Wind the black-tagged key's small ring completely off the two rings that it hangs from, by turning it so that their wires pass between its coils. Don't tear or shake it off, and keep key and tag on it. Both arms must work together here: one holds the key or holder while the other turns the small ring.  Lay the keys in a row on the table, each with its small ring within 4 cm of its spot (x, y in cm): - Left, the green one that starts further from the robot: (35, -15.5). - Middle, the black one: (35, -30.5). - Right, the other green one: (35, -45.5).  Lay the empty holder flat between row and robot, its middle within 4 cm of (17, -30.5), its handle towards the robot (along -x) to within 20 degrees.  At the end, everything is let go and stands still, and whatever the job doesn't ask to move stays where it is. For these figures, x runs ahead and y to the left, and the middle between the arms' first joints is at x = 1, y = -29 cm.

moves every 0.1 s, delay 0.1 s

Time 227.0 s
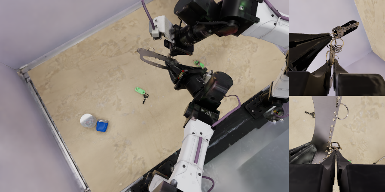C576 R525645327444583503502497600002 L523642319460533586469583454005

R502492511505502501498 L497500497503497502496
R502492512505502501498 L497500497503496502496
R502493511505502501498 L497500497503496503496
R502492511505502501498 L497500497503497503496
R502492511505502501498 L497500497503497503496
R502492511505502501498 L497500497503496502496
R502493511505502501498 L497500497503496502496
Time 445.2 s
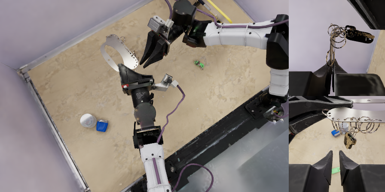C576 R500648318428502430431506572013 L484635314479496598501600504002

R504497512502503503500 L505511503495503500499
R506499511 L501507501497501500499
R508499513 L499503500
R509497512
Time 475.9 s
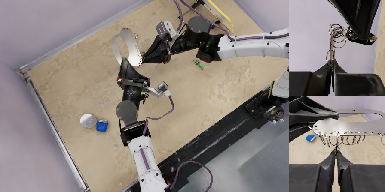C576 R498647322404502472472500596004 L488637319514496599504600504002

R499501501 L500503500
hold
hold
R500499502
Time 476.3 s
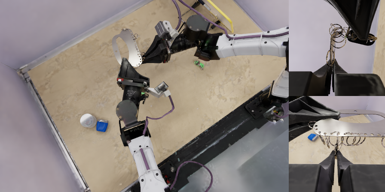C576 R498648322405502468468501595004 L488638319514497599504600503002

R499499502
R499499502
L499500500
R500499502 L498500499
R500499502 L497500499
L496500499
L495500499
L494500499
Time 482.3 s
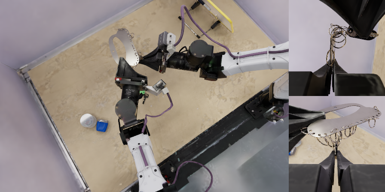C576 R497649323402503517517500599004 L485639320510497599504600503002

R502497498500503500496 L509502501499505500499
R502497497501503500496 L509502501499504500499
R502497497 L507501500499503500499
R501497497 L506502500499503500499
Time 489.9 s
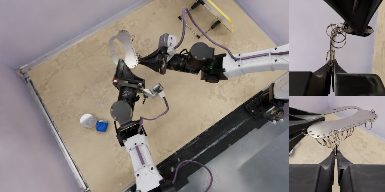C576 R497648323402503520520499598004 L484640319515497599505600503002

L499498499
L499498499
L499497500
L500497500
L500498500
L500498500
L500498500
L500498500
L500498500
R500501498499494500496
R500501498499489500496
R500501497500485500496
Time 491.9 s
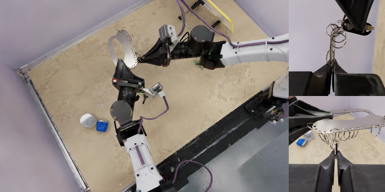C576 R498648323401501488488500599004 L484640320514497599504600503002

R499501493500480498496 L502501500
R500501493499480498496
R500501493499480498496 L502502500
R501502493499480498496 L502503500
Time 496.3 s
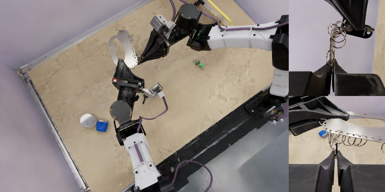C576 R498648323416501446446503584004 L484641320516496599504600503002

L493501500
L494500500
L494500500
L496499500
L496498500
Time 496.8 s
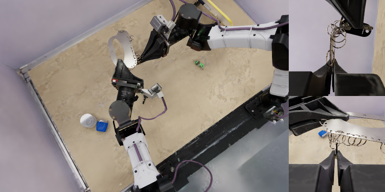C576 R497648323416501446447503584004 L483642320516497599504600503002

L497498500
L497497500
L498497500
L499497501
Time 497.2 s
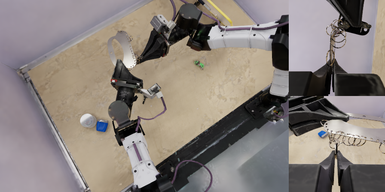C576 R497648323415501447447502585004 L483642320516497599504600503002

R501501498 L499497501
L499497501
R501501498 L499497501
L499497500
L499497500
L499497500
R501501498 L498497500
L497498499
L496498498
L495498497
L494499497
R501501499 L494498496
R501502499 L494498496
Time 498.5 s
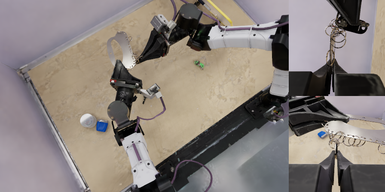C576 R497648323415500447447501585004 L482643320516498599505600502002

R501502499 L494496495
R501502500 L494495495
R501502500 L494495495
R501502501 L494494495503499501499
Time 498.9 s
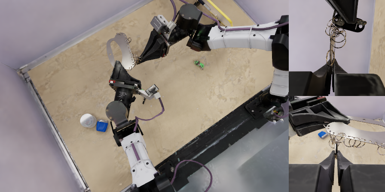C576 R497648322416500446446501584004 L481644319516499599505600500002

R501502501 L495493495503499501499
R501502502 L496492496503499501499
R500503506 L500491496503500501499
R499503507 L500491496504500501499
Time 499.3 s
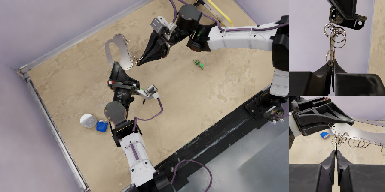C576 R498647321417500444444501583003 L480645319515499599506600500002

R499503507 L500491496504500501499
R499503507 L500492496503500502499
R499503506 L500491497503500502499
R499503506 L500491497503500502499
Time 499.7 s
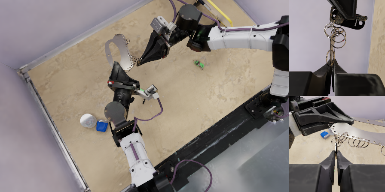C576 R498647321417501444444502583004 L480645319515499599506600500002

R499502506 L500492497503500502499
R499502506 L500492498503500502499
R499502505 L500494499
R499502503 L499496500
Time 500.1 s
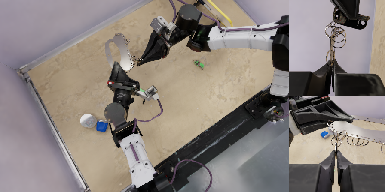C576 R498647321417501444444502583004 L480644318516498599505600502002

R499502503 L499497500
R499502503 L499497500
R500502502 L499498500
R500502502 L499498500
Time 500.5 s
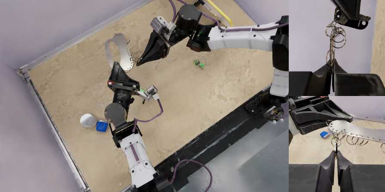C576 R497647321417501445445502583004 L480643318516497599505600502002

R500502502 L499498500
R500502502
R500502502
R500502502
R500501502
R500502502
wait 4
L501498500
L503497501
L504497501
L505496502
L507496502
L508495503
L509495503
L509496503
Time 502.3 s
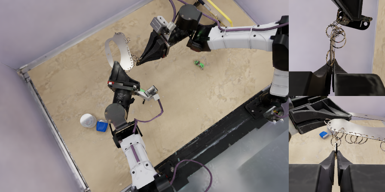C576 R497647321416501445445502584004 L480642318516496599504600503002

L509497504
L509497504
R500501498 L508498504
R500501498 L508498504
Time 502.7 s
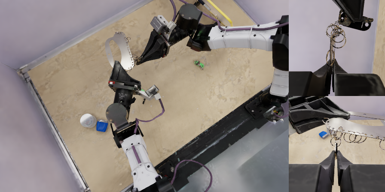C576 R497647322416501446446502584004 L481641318515496599504600503002

R500501498 L509497504
R500501498 L509497504
R500501498 L508497503
R500501497 L506499503
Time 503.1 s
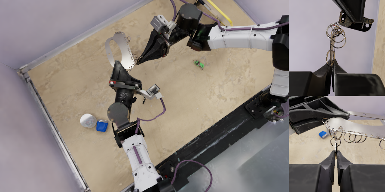C576 R497647322416501446446502584004 L481641318514496599504600503002

R500501497 L505499503
R500501497 L505499503
R500501497 L505499502
R500501497 L504500501
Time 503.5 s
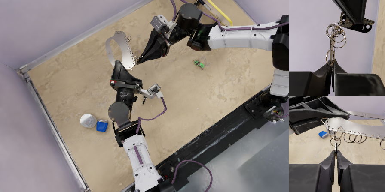C576 R497648322416501446446502584004 L482641319513497599504600503002

R500501498 L504500501
L504500501
L504500501
L503500501
L503500501
L503500501
L503500501
L503500500
L502501500
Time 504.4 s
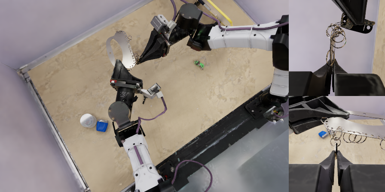C576 R498648323416501446446502584004 L482641319514497599504600503002

hold
hold
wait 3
R500500499500499500514
R499499499500499500506
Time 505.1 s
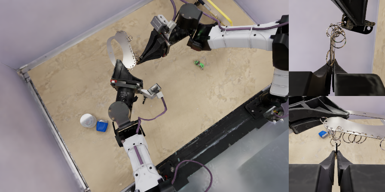C576 R498648322416501446446502584004 L483641319515497599504600503002

R499499499501499501505
R495494504502502503500 L501510500497500498499
R494492506503503505500 L501518500494500497499
R494492506503504505500 L501519500493500497499
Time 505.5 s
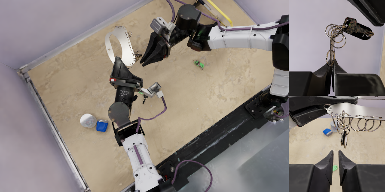C576 R499650321418503443443506582010 L482636319515491598501600509002

R494492506503504505500 L500519499494500497499
R495492505502503504517 L500518499494500497499
R496494504502502503517 L501515499495500497499
R497495504501502502513 L501513500496500498499
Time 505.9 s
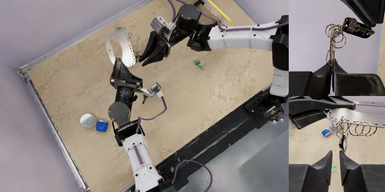C576 R499649321418502443443504582014 L482637319515493599502600507002

R497496503 L501508500497500498499
R498496502 L500503500
R498497501
R499498501
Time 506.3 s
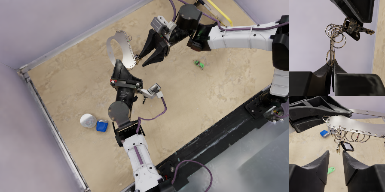C576 R498648322417501445445503583027 L482641319514497599504600503002

hold
L500498500
L500498500
L500498500
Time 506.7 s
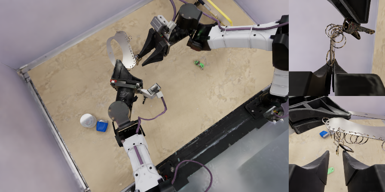C576 R498648322417501445445502583027 L482641319514497599504600502002

L501498500
L500498500
L500498500
L500498500
L501498500
L501498500
L500498500
L500498500
hold
R503500501 L500498500
R505500502 L500498500
R507500504
R508500505
R509499505500499501500 L500498500
R509497506499498502500
R509494507499497502500
R509493507497496502500
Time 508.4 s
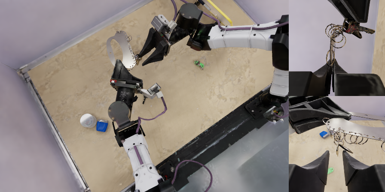C576 R498647322417500444444501583027 L482641319514497599505600502002

R507493506496495502500
R505491505496495503500
R504492505497496502500
R504490505497496502500
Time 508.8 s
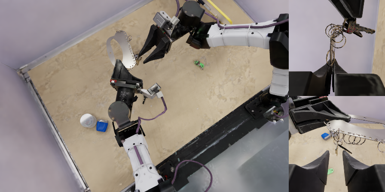C576 R499645323419496441441501581027 L482641319514497599505600503002

R505488506497496503500
R504490506497497502500
R504495506497498501500
R504498505
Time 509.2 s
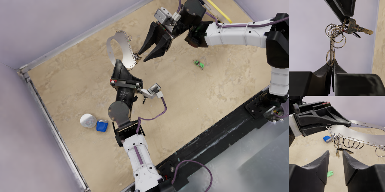C576 R499643324422493438438500578027 L482641319514497599505600503002

R504498504
R503499505
R503500505
R503500505
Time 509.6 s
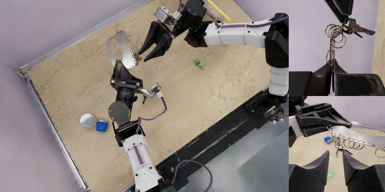C576 R500642324423492437437500578027 L482641319514497599505600503002

R502501503
R501501501
hold
hold
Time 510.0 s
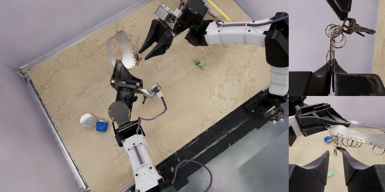C576 R500642325422492438437502578027 L482641319514497599505600503002

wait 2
R499501499501503500500
R498500498503506500500
R497500497504509500500
R497500498505511500500
R497494496506512501500
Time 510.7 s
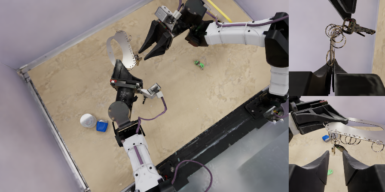C576 R500644326420493440440502580027 L482641319514497599505600503002

R497487493507512503500
R497486492507512503500
R498488493507513503500
R498490495507513502500
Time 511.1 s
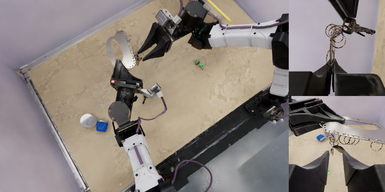C576 R498644325415495448448498585027 L482641319514497599505600503002

R498492495507513502500
R498491495508513502500
R499491495508513502500
R500491496507510502500
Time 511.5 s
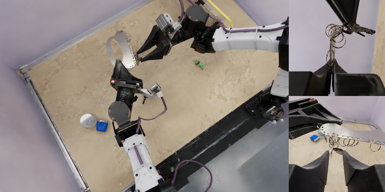C576 R497644324410497457457494590027 L482641319514497599505600503002

R502490497505507502500
R503491498504504502500
R504492497503503501500
R504491496503502501500
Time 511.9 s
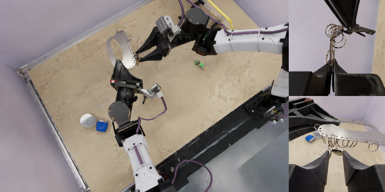C576 R496644324408498462462491592027 L482641319514497599505600503002

R504491495503502501500
R504490495503501502500
R502492495
R501498497
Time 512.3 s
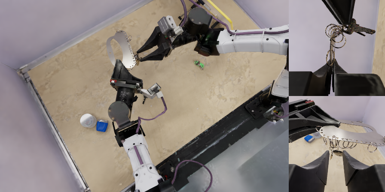C576 R497641324407498463464488592027 L482641319514497599505600503002

R500503500
R500504501
R499502500
hold
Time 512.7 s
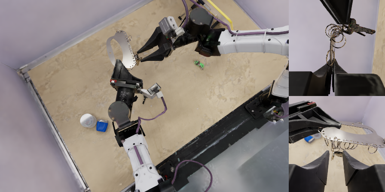C576 R498641323407498463464487592027 L482641319514497599505600503002

hold
R498501500498500499500
R497501499496500499500
R496500499495500498500
R496500498494500498500
R495500498493499498500
R494499498493499497500
R493499498493499497500
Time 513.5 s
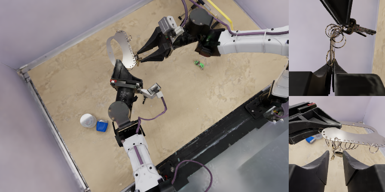C576 R498641323407498464464491593027 L482641319514497599505600503002

R492499498493499497500
R492500499494499498500
R493503500495500498500
R494504500496500498500
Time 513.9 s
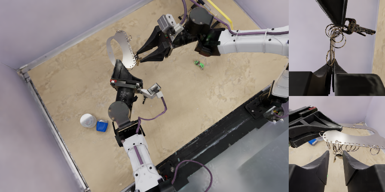C576 R497640322407497463463494593027 L482641319514497599505600503002

R494504501497500498500
R494504501497500498500
R495504501
R497503500
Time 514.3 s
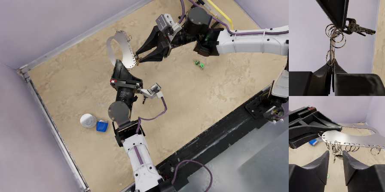C576 R496640322407497463463496593027 L482640319514497599505600503002

hold
hold
hold
hold
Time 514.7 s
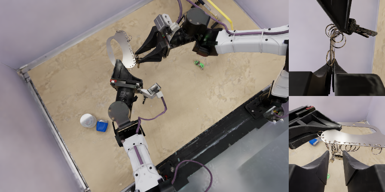C576 R496641322407498463464498593027 L482640319514497599505600503002

hold
hold
R500499500500500501491
R500499500500500500491
R500500500500500500493
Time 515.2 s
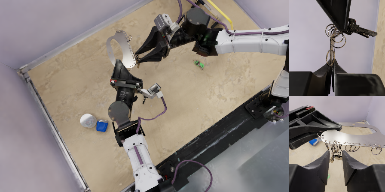C576 R496641322407498463464498593025 L482640319514497599505600503002

hold
hold
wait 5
R500500500500500500492
R500500500500500500492
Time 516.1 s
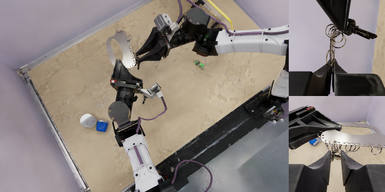C576 R496641322407498464464499593019 L482640319514497599505600503002

R500500500500500500493
hold
hold
R500500500500500500490
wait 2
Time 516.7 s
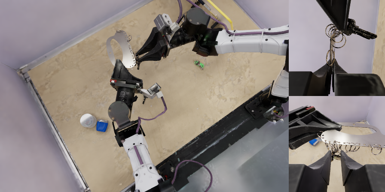C576 R496641322407498464464499593018 L482640319514497599505600503002

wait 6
R500500500506497503490 L500500500
R500500499511495505490 L500499500
R501500498516492507490 L500498500
R502500499519491509490 L501498500
R503500498520490510490 L502498500
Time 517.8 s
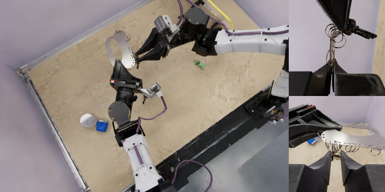C576 R495641322407498462462493592018 L482640319513497599505600503002

R503501498520489510490 L502498500
R503501498521489511490 L501497500
R504501498521488512490 L501497500
R504501498521488513490 L502497500
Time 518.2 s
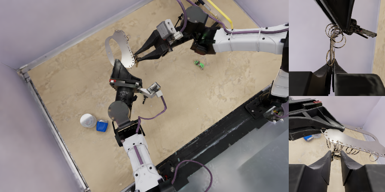C576 R495641322411497455457476587018 L481640319512496599505600503002

R504501498521488513490 L503496499
R504501499520488514490 L503496499
R504501499520489514490 L502495499
R504501500515492511490 L502495499
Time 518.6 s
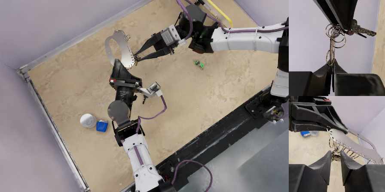C576 R495641321417497445452455575018 L481640319512497599505600502002

R504501500511494507490 L502496499
R504501501507496505490 L503496499
R503501501504497503490 L503497499
R503502502503497502490 L502497500
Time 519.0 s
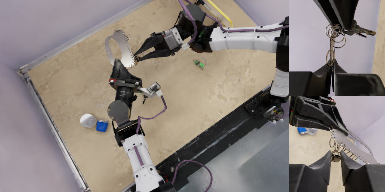C576 R495640321419496441453445569018 L481639319512497599505600502002

R503503502502498501490 L502498500
R503503501 L502499500
R502503500
R501503500
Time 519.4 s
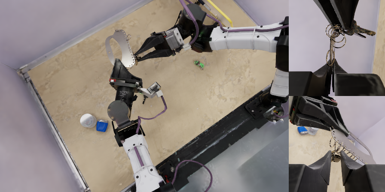C576 R496640321420496440452443567018 L482639319513497599505600502002

R501503500
R500503500
R500503500
R500503500
R500503500504499502490 L500499500
R501504500508498506490 L500498499
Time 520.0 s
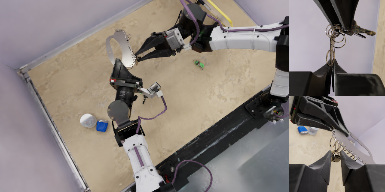C576 R496640321421496439452442566018 L482639319514497599505600502002

R501504500512498509490
R501504499513497510490 L500498499
R501505499514498511490
R501506499514498511490 L500499499
